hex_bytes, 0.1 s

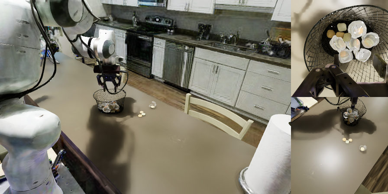R -186 490 979, 1 100 1, -100 1 3, 60. Camera 625, 2 47 88, 100 -5 0

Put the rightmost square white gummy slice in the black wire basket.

8037FF7DB800800800004
